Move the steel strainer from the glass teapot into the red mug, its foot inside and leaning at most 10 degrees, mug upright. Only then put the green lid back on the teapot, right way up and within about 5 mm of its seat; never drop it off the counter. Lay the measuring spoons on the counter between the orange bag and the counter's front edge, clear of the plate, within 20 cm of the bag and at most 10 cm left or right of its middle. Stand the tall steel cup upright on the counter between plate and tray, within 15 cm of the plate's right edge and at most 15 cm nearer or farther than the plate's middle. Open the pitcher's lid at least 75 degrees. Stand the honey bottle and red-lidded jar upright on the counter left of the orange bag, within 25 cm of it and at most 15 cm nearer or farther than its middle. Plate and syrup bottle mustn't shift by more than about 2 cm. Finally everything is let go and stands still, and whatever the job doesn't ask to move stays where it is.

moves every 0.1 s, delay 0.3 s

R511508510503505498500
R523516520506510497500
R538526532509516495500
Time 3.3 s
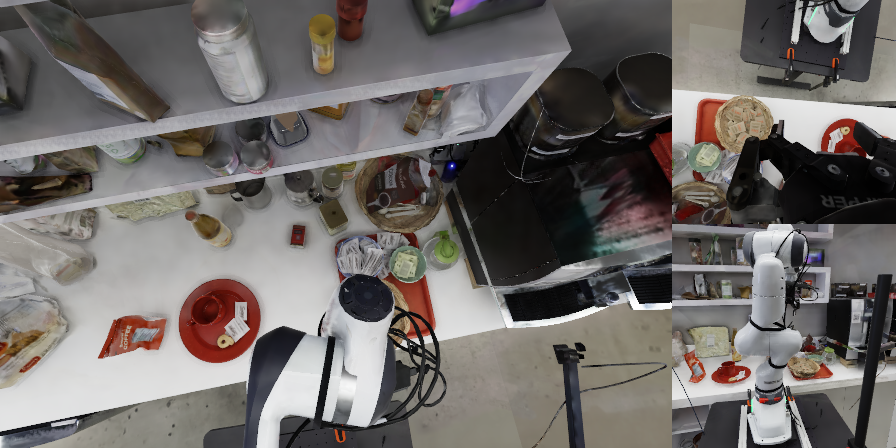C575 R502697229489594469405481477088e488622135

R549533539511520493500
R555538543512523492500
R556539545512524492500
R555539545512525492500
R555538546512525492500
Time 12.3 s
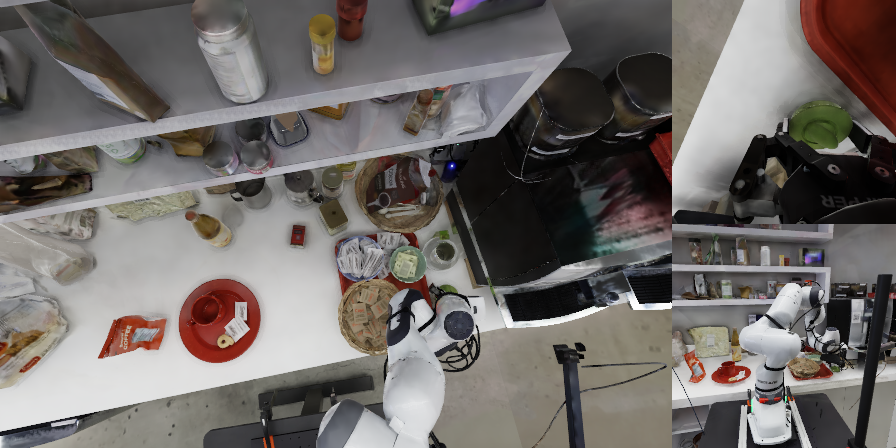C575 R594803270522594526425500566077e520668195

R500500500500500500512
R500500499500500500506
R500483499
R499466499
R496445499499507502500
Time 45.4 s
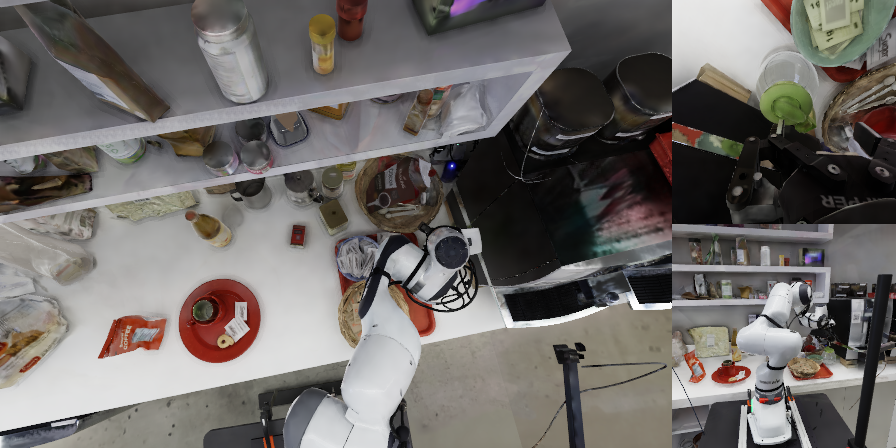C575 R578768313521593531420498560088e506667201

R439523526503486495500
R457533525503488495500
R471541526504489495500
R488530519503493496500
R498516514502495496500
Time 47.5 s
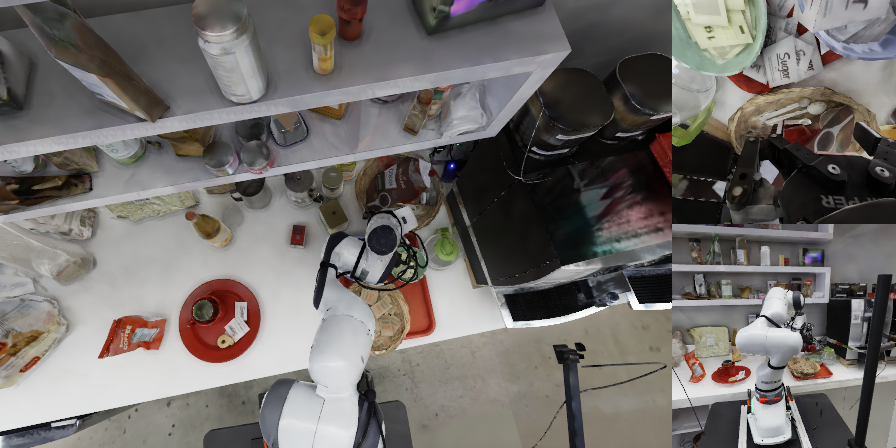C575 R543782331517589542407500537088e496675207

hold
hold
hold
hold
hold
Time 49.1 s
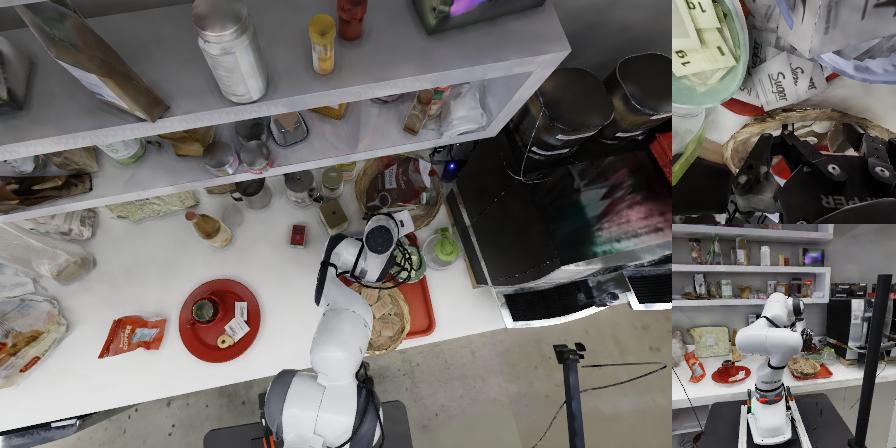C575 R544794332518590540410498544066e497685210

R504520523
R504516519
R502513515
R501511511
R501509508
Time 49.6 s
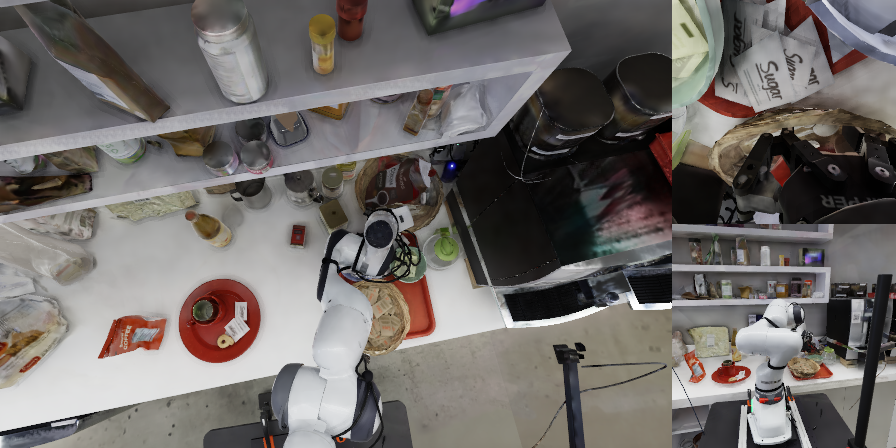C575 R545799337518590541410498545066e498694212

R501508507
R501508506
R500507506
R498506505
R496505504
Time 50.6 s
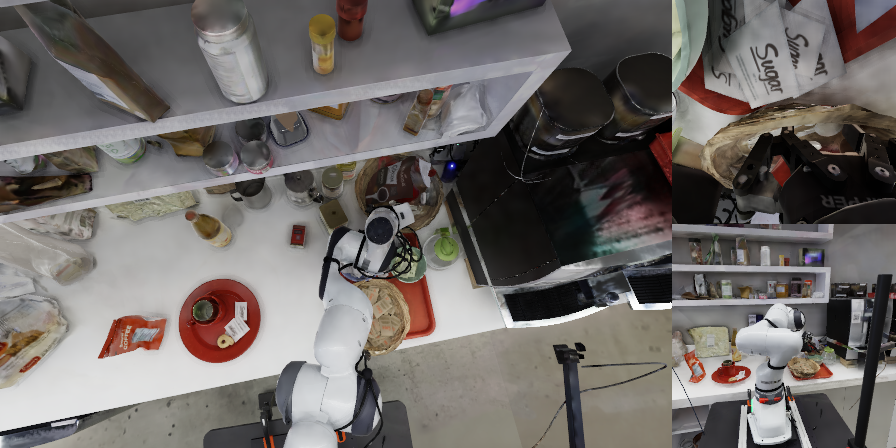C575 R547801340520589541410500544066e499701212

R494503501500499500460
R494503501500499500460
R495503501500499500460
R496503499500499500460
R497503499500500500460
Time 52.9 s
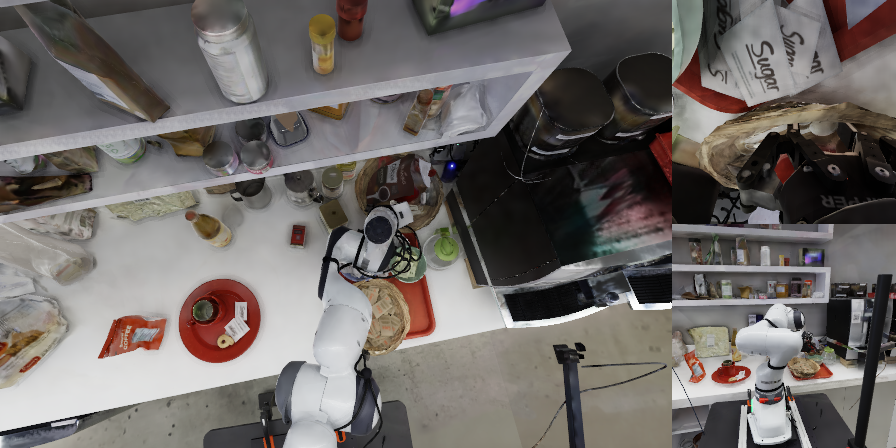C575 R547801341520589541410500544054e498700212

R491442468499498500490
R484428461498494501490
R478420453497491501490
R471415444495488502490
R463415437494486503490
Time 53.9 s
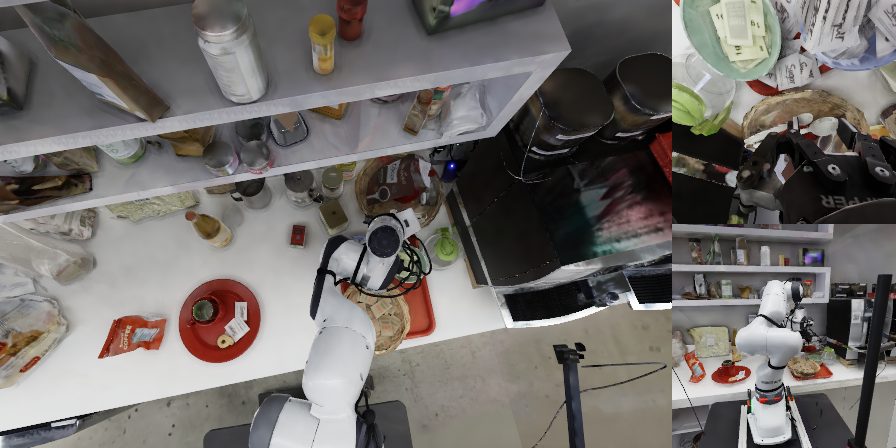C575 R541770321515592536406502535054e494661201

R417480429494483502490
R419481430494484502490
R422481431494484502490
R423480433495485502490
R424479434496486502490
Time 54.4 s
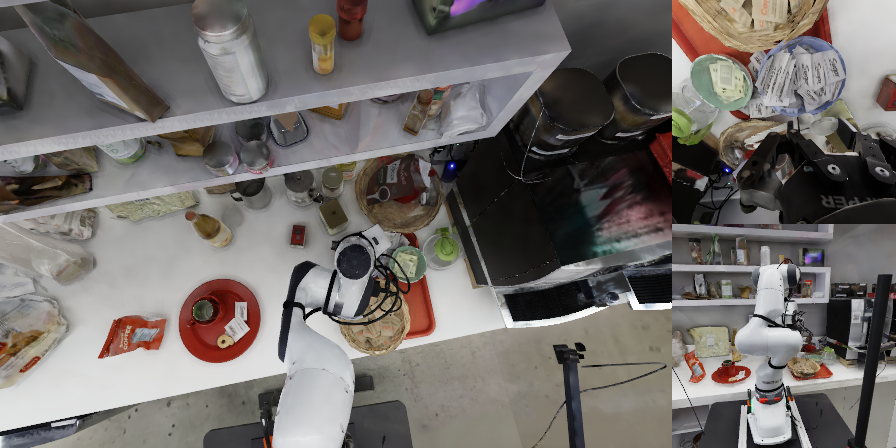C575 R515763301507596527402502519054e487642186

R424480435497487502490
R424481436498488502490
R424482437499488502490
R424483438500488501490
R425484440502489501490
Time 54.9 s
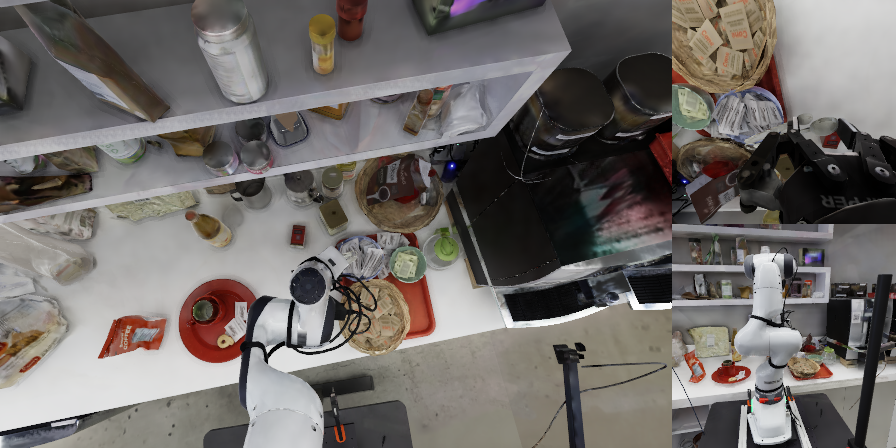C575 R488762281501598520400501502054e482633173

R425485442503490501490
R426486444505490502490
R426487445506490502490
R427488446506490502490
R428488447506490502490
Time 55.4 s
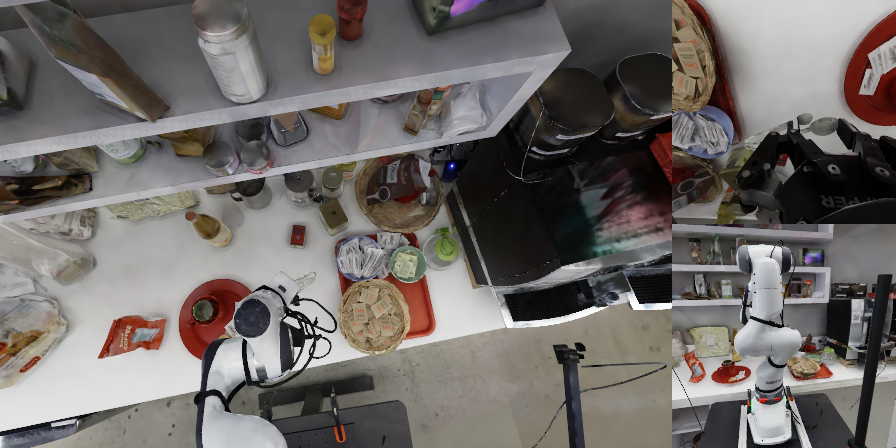C575 R459761262499599516401500489054e477627161

R428488448507490502490
R429489449507491502490
R429490449507491503490
R429492449507491503490
R430497450507491503490
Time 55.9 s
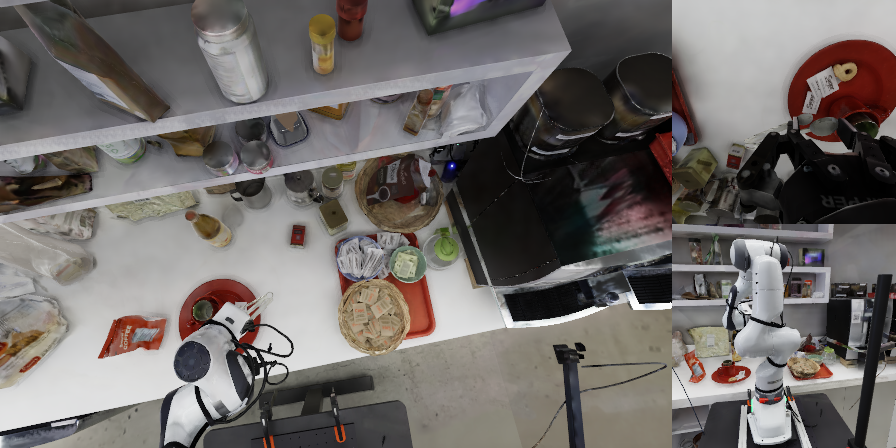C575 R431761245496598518403500477054e474625153

R430501451508491504490
R434507454508492504490
R437514457507493505490
R442518462506494505490
R444520467506494506490
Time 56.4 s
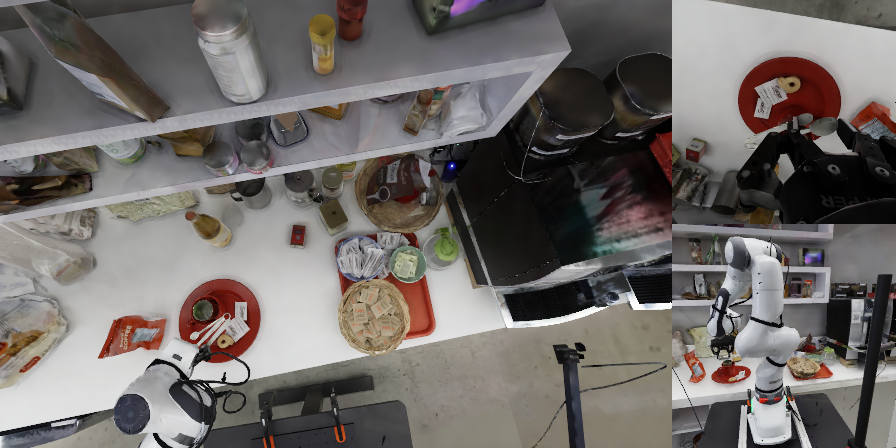C575 R404762228494597524405502468054e469625151

R444522470506494506490
R445524471506495506490
R443526469506495506490
R441528467506495506490
R442537466506495506490
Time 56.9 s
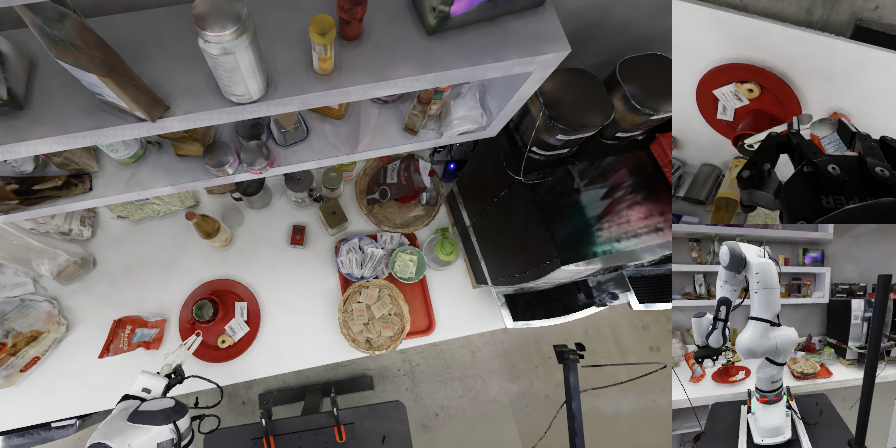C575 R386770215489594533408503462054e461629156

R444545467506495505490
R459552476504496504490
R472556484501497503490
R484548491499498502490e463533513
R490539494498498501490e473527510
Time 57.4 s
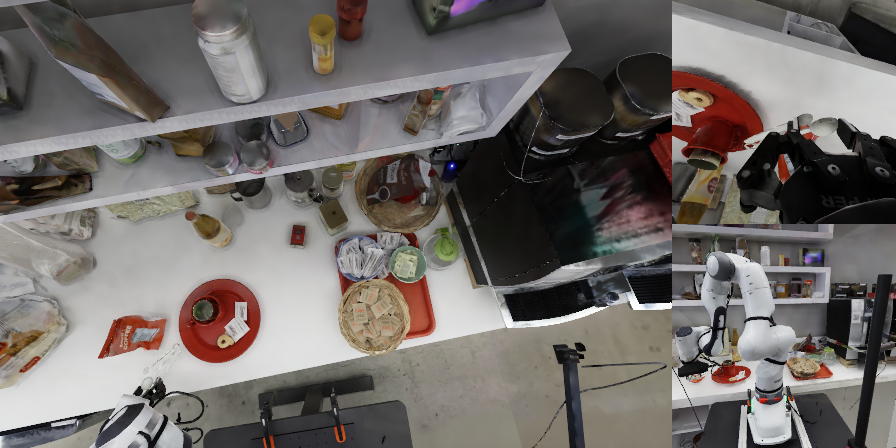C575 R368783205483590541409502458054e446637163

R492524494498497501490
R491513490498497502490
R491503488498497502490
R493498487498497502490
R495498486498497501490
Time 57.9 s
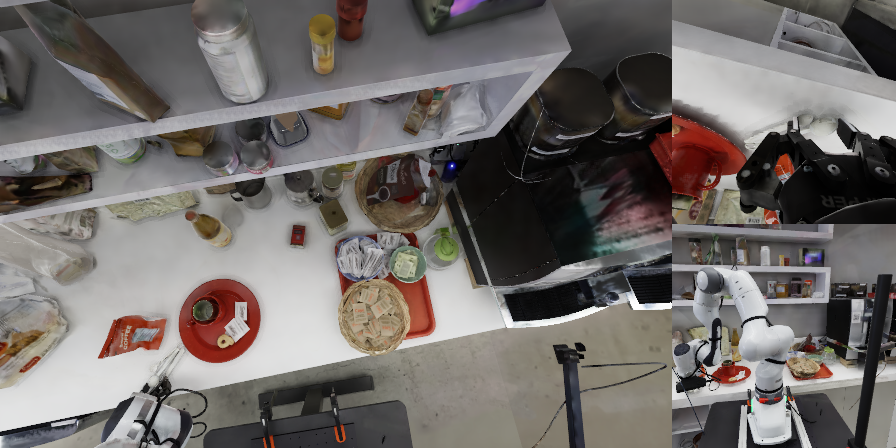C575 R365801205483589543409502459054e433649169

R496498486498497501490
R496498486498497501490
R496498486498497501490
R496498486497498501490
R498498489497498501490
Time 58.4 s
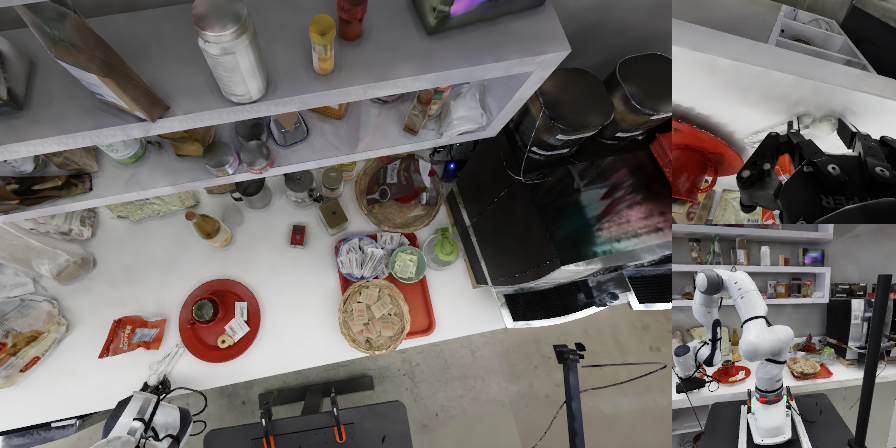C575 R364802205482588543409502458054e432650169

R500498493
R502498496
R502499497
R502499497
R502499497
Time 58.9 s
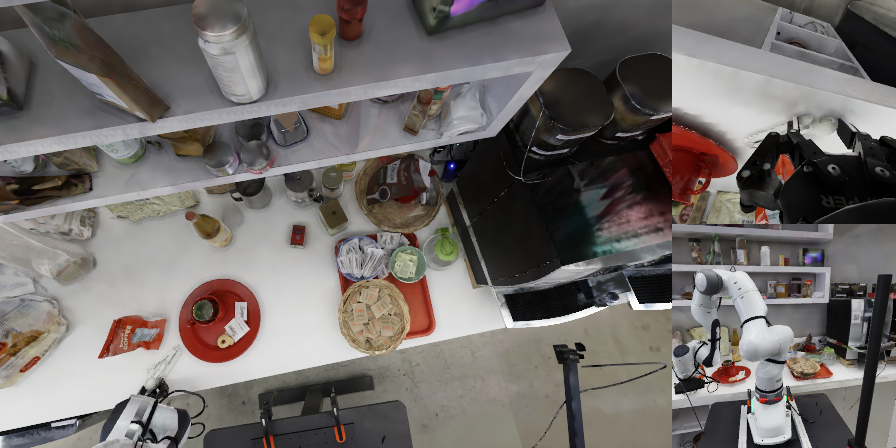C575 R362802202480589542410500456054e432650168

R502499497
R502499497
R502499498
R502499499
R502499499
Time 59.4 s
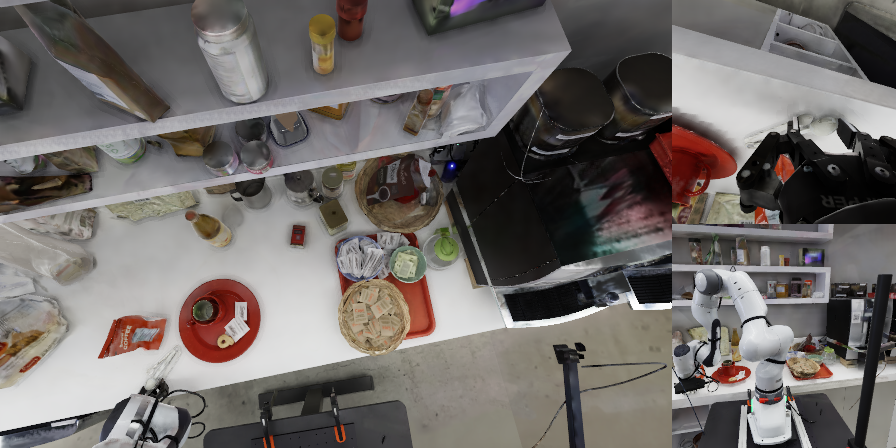C575 R362802202480589541410500456054e432650168

R502499499501500500514
R502499500501501500512
R503480499501501500512
R503461500501501500507
R512443512500504500500
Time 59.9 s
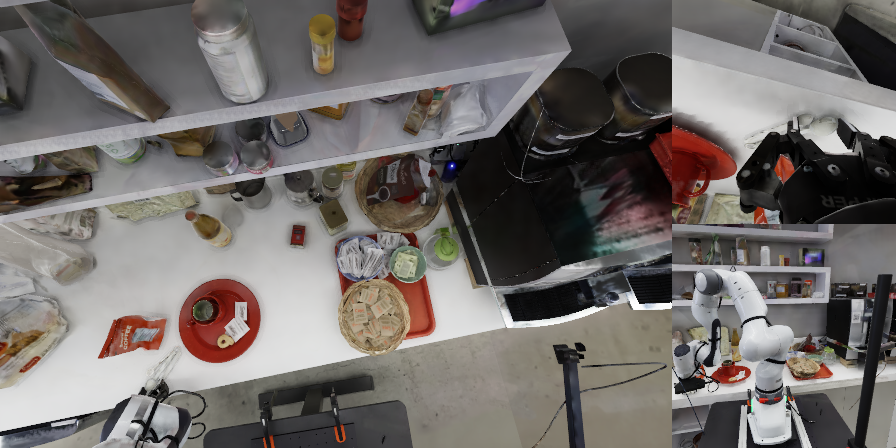C575 R362802201480589540410499456057e432649168

R523432523499506499500
R539432537498508498500
R552436547497510498500
R559442551496511497500
R560445551495512497500
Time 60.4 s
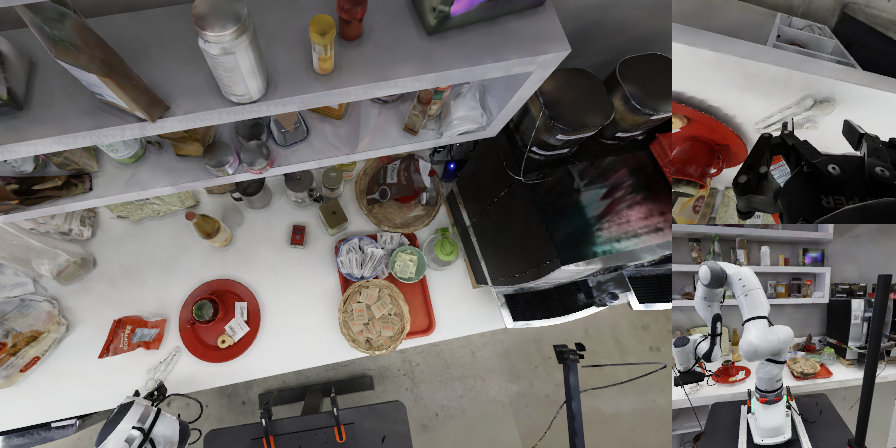C575 R365790203482590539408499460067e439642165

R558449550496511498500
R556451549496511498500
R555457551498511498500
R555462553499511497500
R555470557500511497500
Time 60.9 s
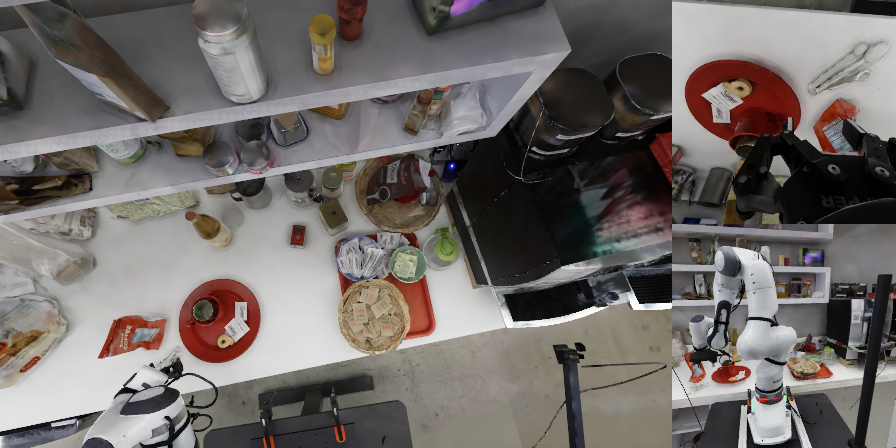C575 R385771223490592537403498477067e457631160

R555477560501512497500
R554483564502512497500
R553486569503512497500
R551488572503512497500
R549490574503512497500
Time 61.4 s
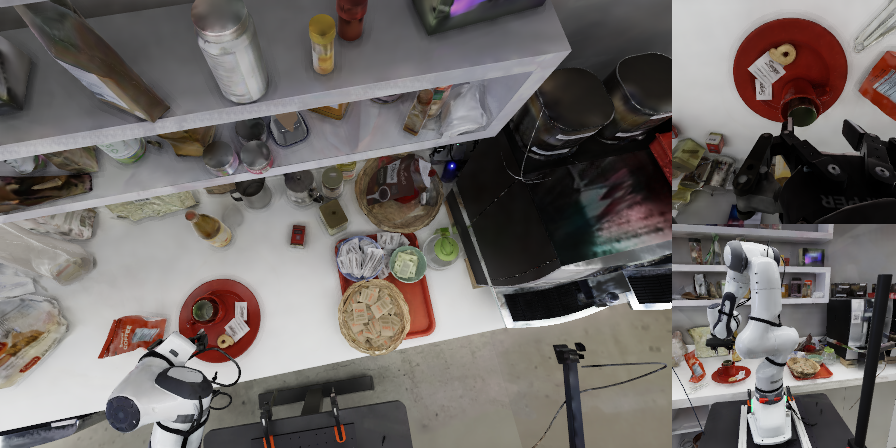C575 R405759244496592538400498493067e468627156

R547494576503512497500
R546496578503512497500
R542499582503511497500
R539501585504510497500
R531505589504508497500
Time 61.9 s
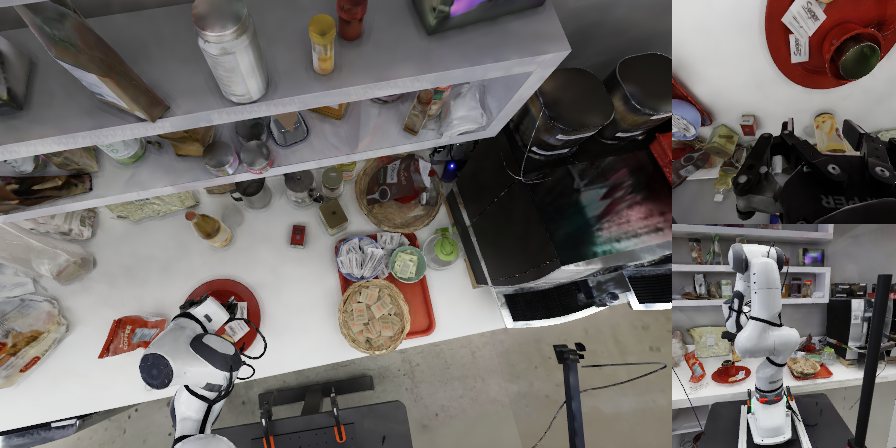C575 R425753267503590543401498511067e471628161

R524509593504506496500
R514514596505504496500
R507519598506502496500
R501522599506501496500
R497524600506500496500
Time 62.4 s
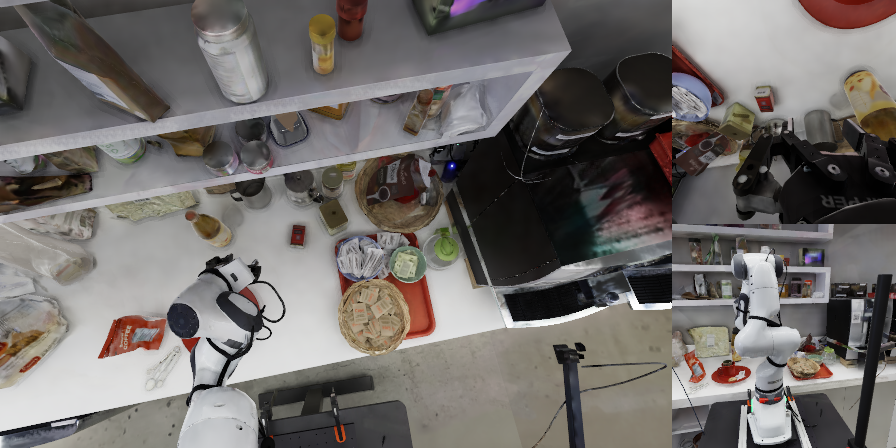C575 R439752294509587549403498523067e469635174

R499524597507499496500
R502523592507499496500
R505522583507500496500e487569545
R508519576508500496500e489567539
R505514556506499496500
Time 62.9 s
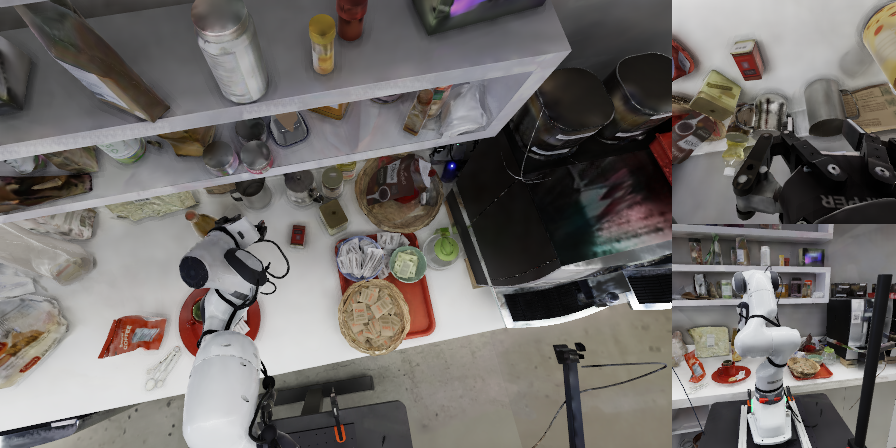C575 R441757324512582556403498524067e465651192

R499509538504499497500
R496504524502498498500
R496501516
R497499512
R498500510
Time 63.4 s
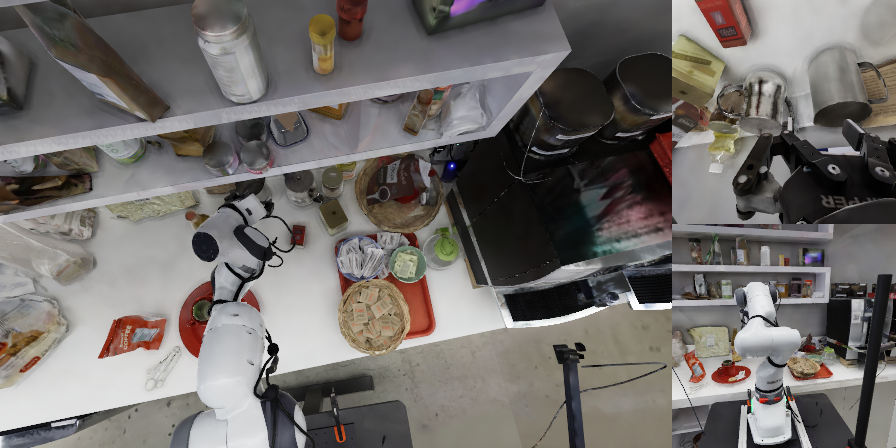C575 R444763343515577562403499525067e463667203

R499502508
R500503505
R501503502
hold
hold
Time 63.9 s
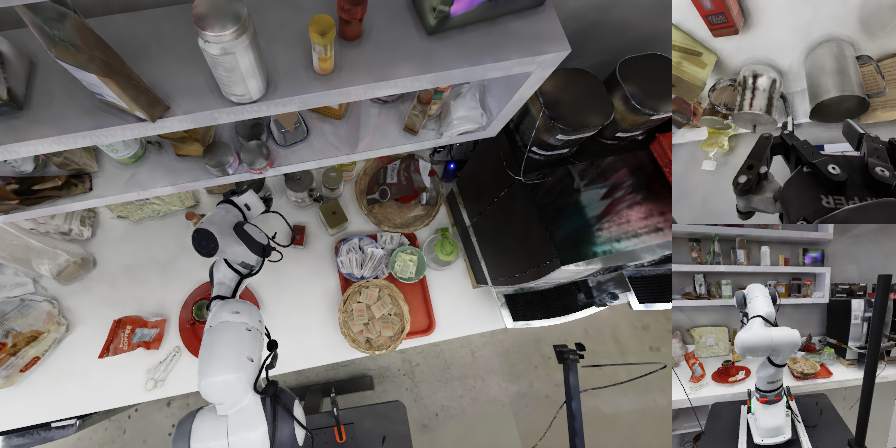C575 R443762346514576563403499524067e463669204

R501498499
R501498499
R501499498
R501499498
R501499498
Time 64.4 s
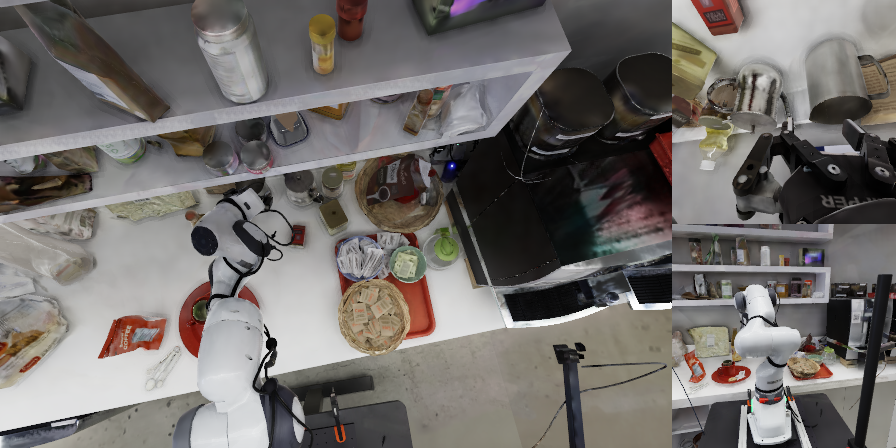C575 R443763347515576563403500524067e462671205

R501499498
R500499498
R500500498
R500500498
R500499498
R500499498
R500500498
R500500498
R500500498
R502506504500500500462
R503511511500500500462
R504517517500500500465
R504522523500500500474
R503526526501500501483
R501527525501499501492
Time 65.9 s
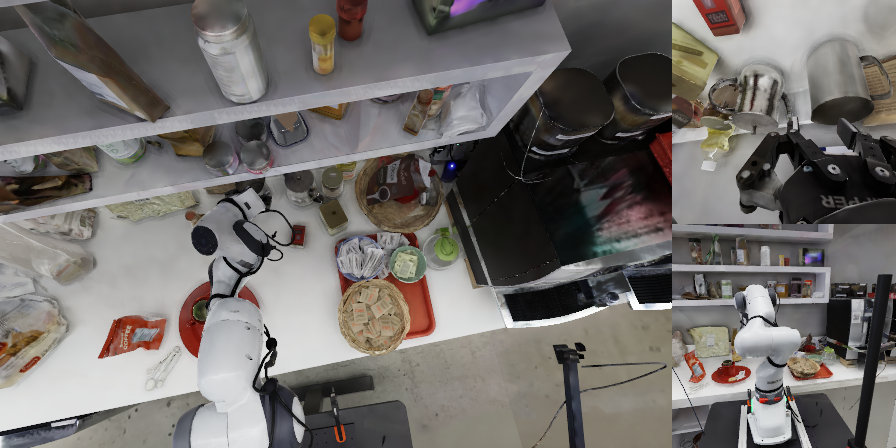C575 R443764346516577562403500524050e462671205

R500527524
R499526522
R499519519
R499513516
R498508513
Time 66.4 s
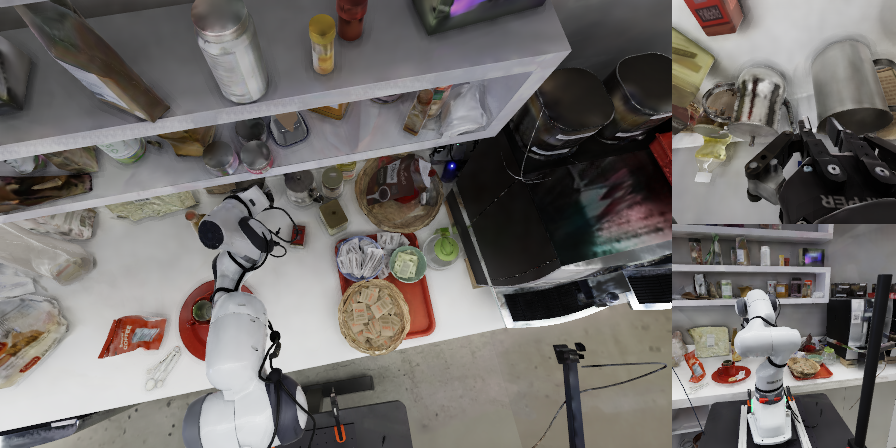C575 R445771350517577561403502525028e463679208

R498504511
R498503510
R499504509
R499504509
R499502507
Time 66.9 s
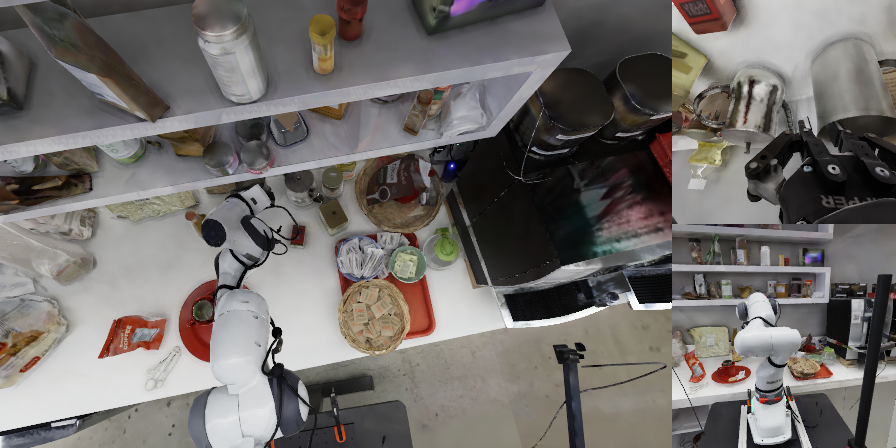C575 R445774353517577561403501524028e463684210

R499500506
R498498503
R498497501
R499498499
R500499498
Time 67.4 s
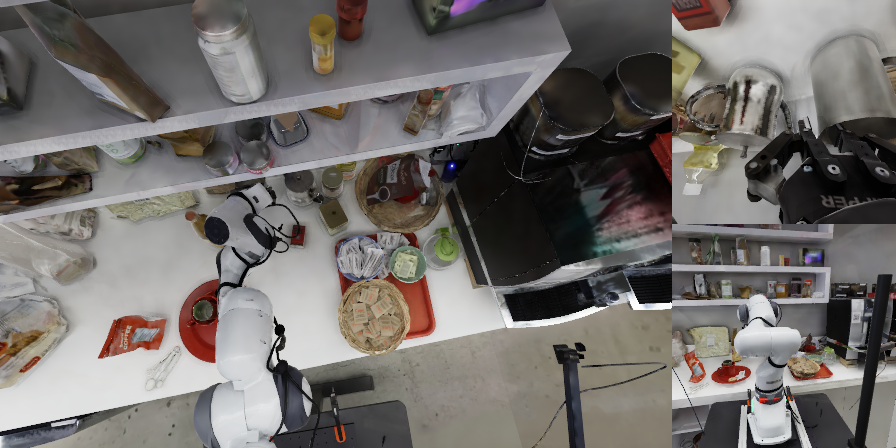C575 R445775355516577562403500524028e464687211

R500500498
R500500498
R500500498
R500500498
R500500498
R500500498
R500500498
R500500498
R500500498
R500500498
R500499498
R501499499
R501498499
R501498499
R501498499500500500472
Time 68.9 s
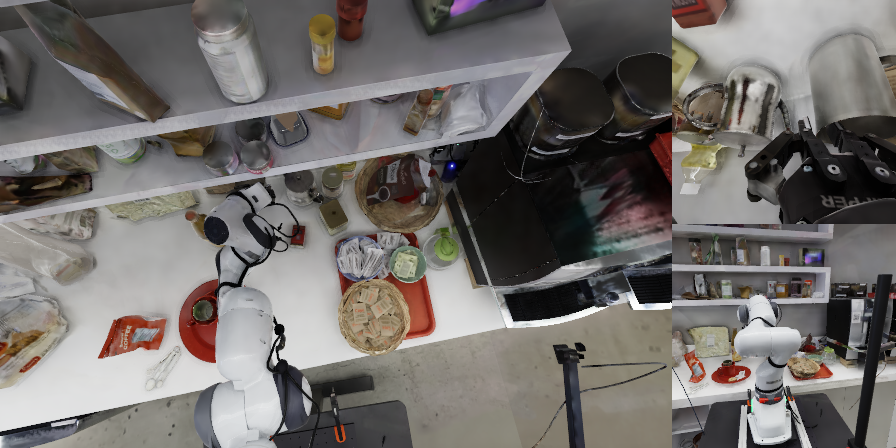C575 R445775355515577562403500524028e464688211

R501498499500500500472
R501498499500500500475
R501498499500500500484
R501485498500500500493
R501472497500500500494
R507461481501501500494
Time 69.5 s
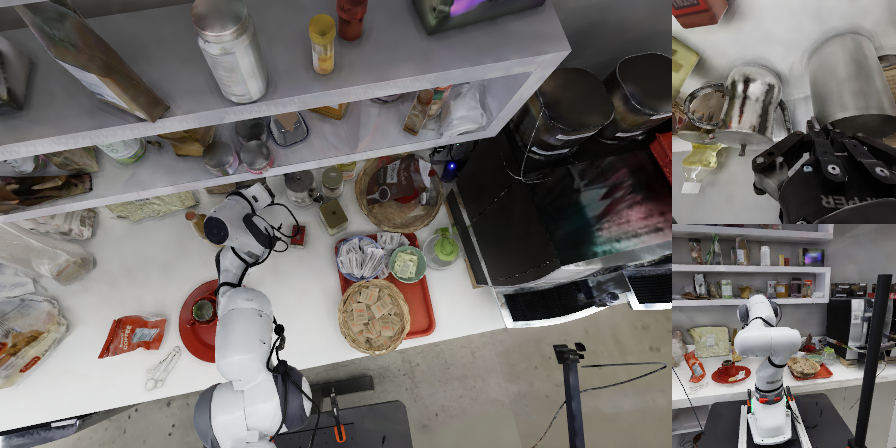C575 R445775355515577562403500524007e464686210

R512455465
R519455445501503500494
R524458431501504501494
R527465419500507501494
R527470412500509502494
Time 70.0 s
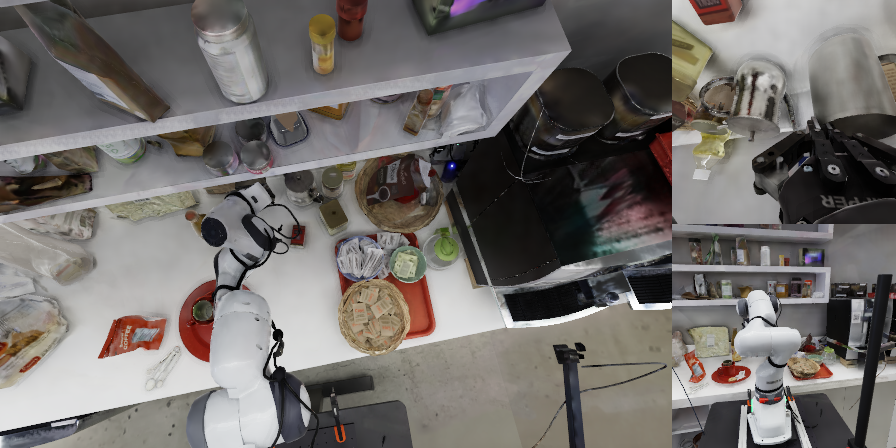C575 R447767351516577562403501524007e464677207

R526477409500512502494
R523482409501513503494
R521486410501515503494
R520489413502516503494
R520491416502517503494e499460446
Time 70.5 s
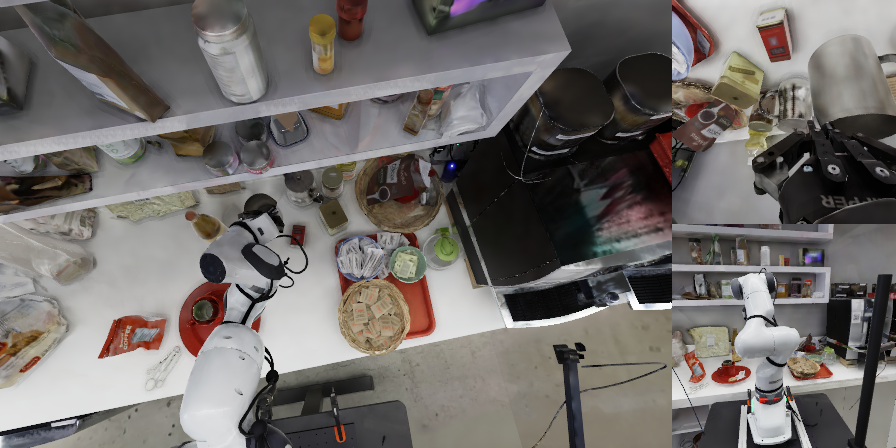C575 R458758325524577560406503534007e461652192

R521493418502517502494e506464448
R519496421503517501494
R517499423503516501494
R515503427504516501494
R514505430504516501494
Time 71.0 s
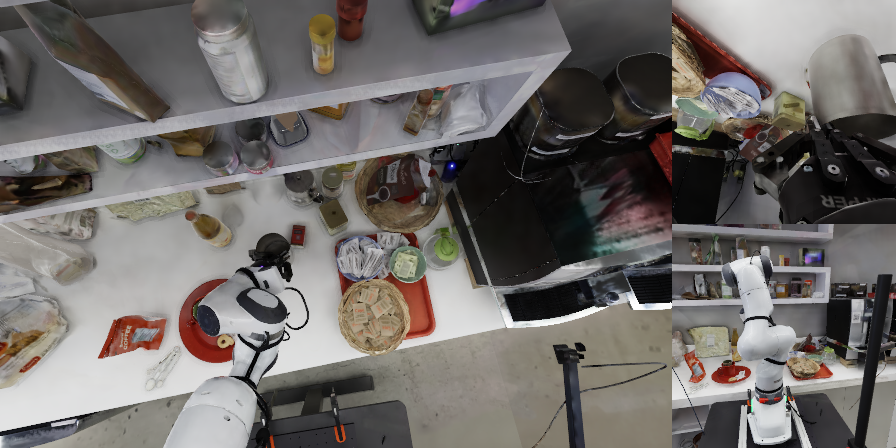C575 R468758293535578552415503553007e459637174

R512507442504513501494
R510509454505511501494
R506511477506507501494
R503513496506504501494
R500509511506501500494
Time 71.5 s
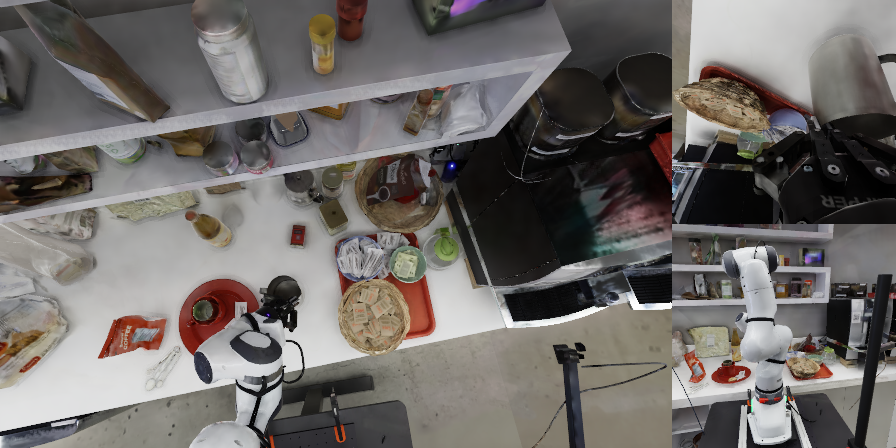C575 R475766261546578542428504570007e464630162

R498507520506500500494
R497505523506499500494
R496505525506498499494
R496501526506498499494
R496498527506497499494
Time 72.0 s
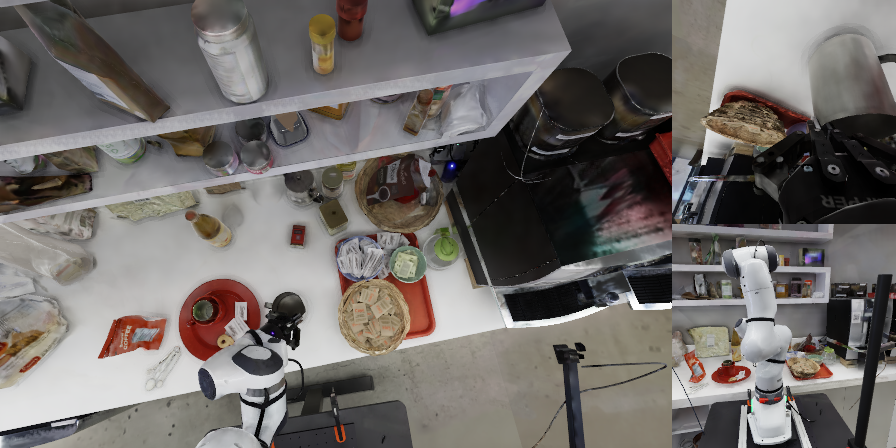C575 R477773252547579539433503574007e464629161

R495496527505497500494
R495496525505497500494
R495495525505498500494
R495495524505498500494
R497496522504498500494
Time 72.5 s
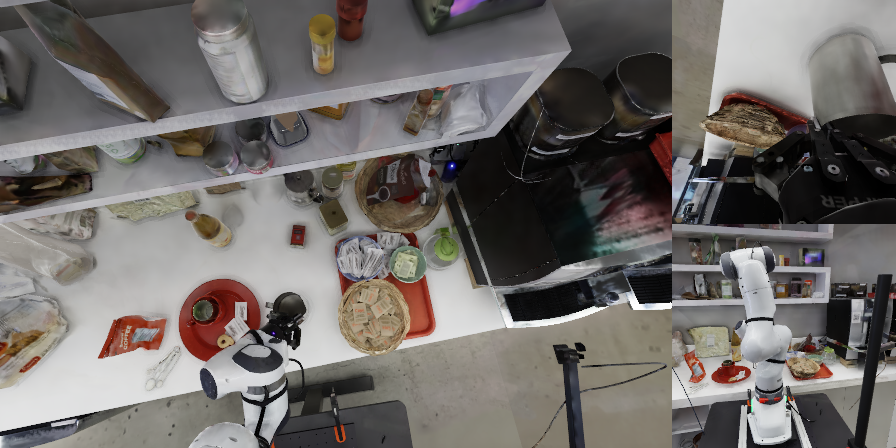C575 R477775252548578540433503574007e461631163

R498497516503499500494
R500499509
R501499503
hold
R500499498
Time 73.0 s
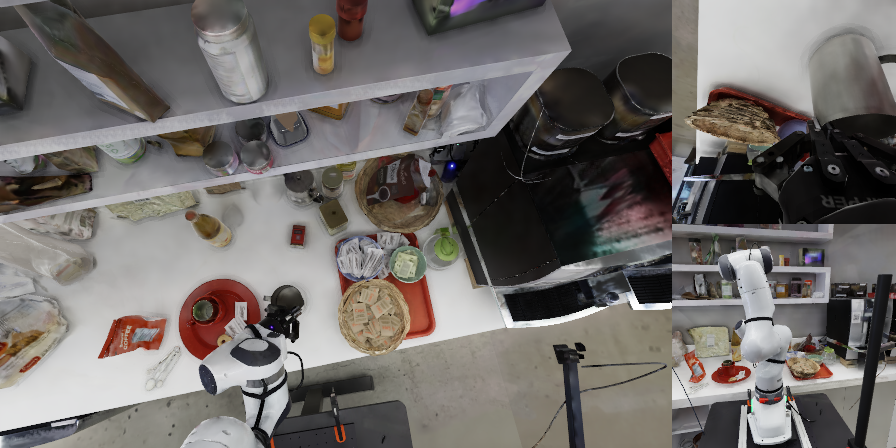C575 R476774258547577544432500573006e459632165

R499499498
R499499498
R499499498
R499499498
R499499498
R499499498
R499499498
R500499498
R500499498
R500499498
R500499498
R501499498
hold
